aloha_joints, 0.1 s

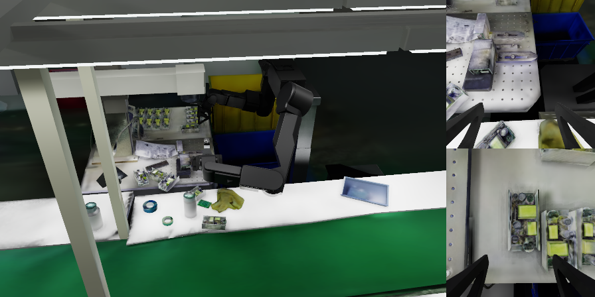R joints -1 26 -4 -107 -26 -4 79, 387 -343 68, 47 -1 -88, 0 -100 1, 74. L joints 29 -42 -29 84 59 -73 -49, 378 176 133, 0 -79 -62, -100 1 -1, 85. Camera 455 1631 1210, -9 -82 -56, -99 10 0
[0.502, -0.734, -0.514, 1.465, 1.030, -1.279, -0.861, 0.85, -0.011, 0.462, -0.064, -1.860, -0.454, -0.072, 1.378, 0.74]

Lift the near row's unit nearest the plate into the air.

[0.502, -0.734, -0.514, 1.464, 1.031, -1.279, -0.861, 0.86, -0.020, 0.460, -0.045, -1.818, -0.450, -0.069, 1.341, 0.75]
